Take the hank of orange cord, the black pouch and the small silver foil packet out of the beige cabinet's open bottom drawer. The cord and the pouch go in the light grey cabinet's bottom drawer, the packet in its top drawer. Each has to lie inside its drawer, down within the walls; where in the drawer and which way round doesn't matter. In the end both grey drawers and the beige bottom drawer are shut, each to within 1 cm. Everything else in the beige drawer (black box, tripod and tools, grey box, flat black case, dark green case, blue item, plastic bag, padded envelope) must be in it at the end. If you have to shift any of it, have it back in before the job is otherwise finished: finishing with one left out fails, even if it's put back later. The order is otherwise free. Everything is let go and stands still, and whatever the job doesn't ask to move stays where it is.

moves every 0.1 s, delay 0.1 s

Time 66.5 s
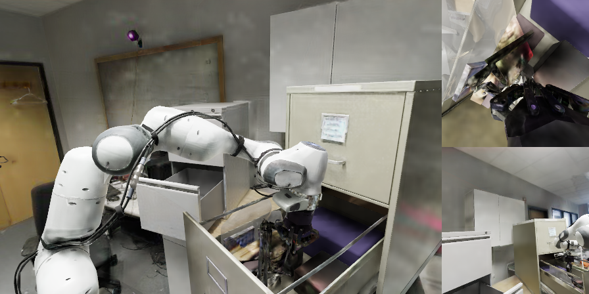C514 R550619403488599508593514465011e440531384

R495425492497502502490
R494422491496502502490
R493417491496502502490
R492414491496503502490
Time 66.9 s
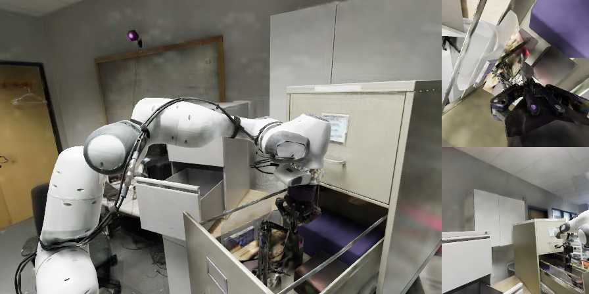C514 R549601403488599509593515466011e439530382

R493414490496503502490
R493415489495503502490
R496440490495503502490
R499465493495503501490
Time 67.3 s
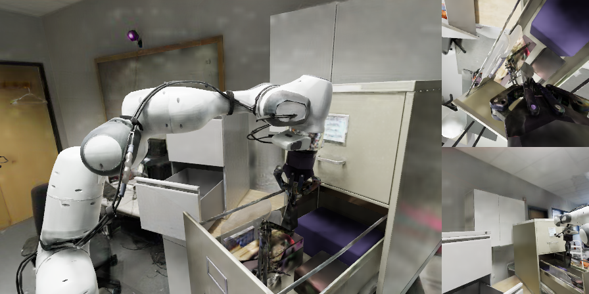C514 R547577402488599509593515466011e439530380

R501487496495503502490
R501496497496503502490
R500497496496504502490
R498494495497504502490
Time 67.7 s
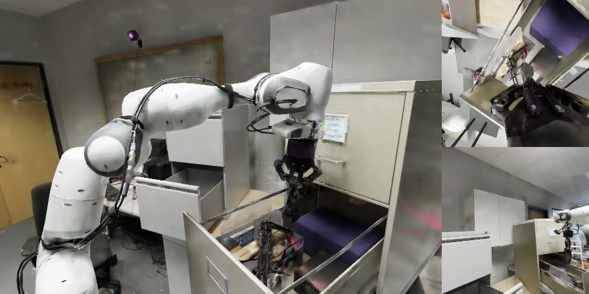C514 R548576402487599507593514466011e441531381

R498492496498503501490
R499492497
R499495498
R499498499
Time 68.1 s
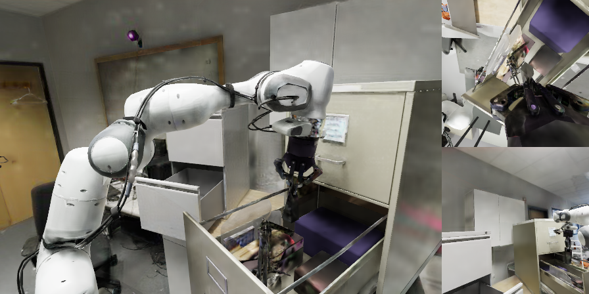C514 R548574401487599506592515463011e442532381

hold
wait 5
R492493506500492500490
R484486512500483500490
R477480517500476500490
